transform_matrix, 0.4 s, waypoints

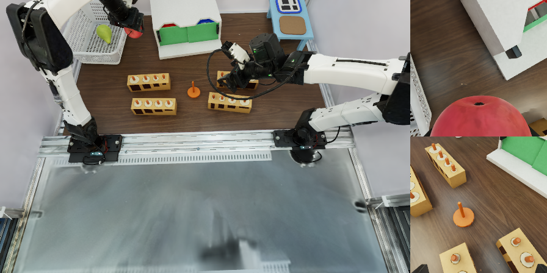R 198 -116 171, 45 66 -60, 83 -56 0, 88. L 432 244 176, 35 -13 -93, -34 -94 0, 69. Camera -291 -23 746, 39 -1 -92, -3 -100 0
right matrix: 0.341 0.825 0.450 0.198 0.496 -0.565 0.659 -0.116 0.798 -0.002 -0.602 0.171; gripper: 0.088
left matrix: 0.871 -0.344 0.350 0.432 -0.318 -0.939 -0.132 0.244 0.374 0.004 -0.927 0.176; gripper: 0.069

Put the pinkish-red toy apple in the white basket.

right matrix: 0.341 0.825 0.450 0.198 0.496 -0.565 0.659 -0.116 0.798 -0.002 -0.603 0.171; gripper: 0.089
left matrix: 0.941 -0.001 0.339 0.473 -0.001 -1.000 0.000 0.402 0.339 -0.001 -0.941 0.186; gripper: 0.029
